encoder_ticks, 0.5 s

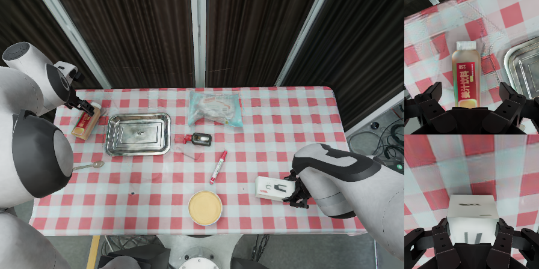R joints -1 6 -5 -156 45 149 -2, 361 -254 51, -3 36 -93, -100 1 4, 57. L joints 7 27 22 -115 -18 141 7, 535 537 97, 2 -1 -100, -21 -98 0, 85. Camera 182 8 884, 38 7 -92, 15 -99 -1
2037,2116,1986,275,2562,3746,2027,57,2125,2357,2299,736,1846,3647,2131,85

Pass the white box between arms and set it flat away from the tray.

2039,2126,1991,278,2577,3763,2014,17,2126,2369,2305,738,1861,3646,2107,85
